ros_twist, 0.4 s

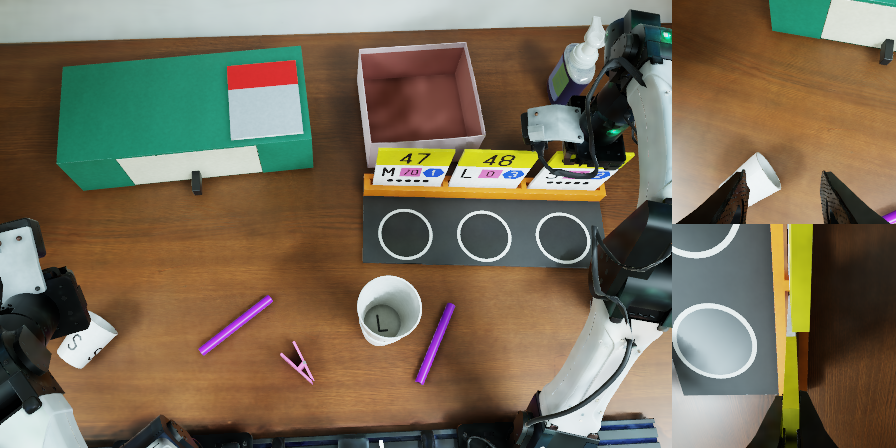R 407 -346 141, 0 0 -100, 100 -8 0, 6. L 212 361 241, 60 17 -78, 28 -96 0, 35. Camera 26 38 897, 35 -2 -93, -4 -100 1

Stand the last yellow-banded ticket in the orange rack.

right_twist: {linear: {x: 0.005, y: 0.000, z: -0.010}, angular: {x: 0.00, y: 0.01, z: 0.00}}
right_gripper: {position: 0.000}
left_twist: {linear: {x: 0.000, y: 0.000, z: 0.000}, angular: {x: 0.00, y: 0.00, z: 0.00}}
left_gripper: {position: 0.036}
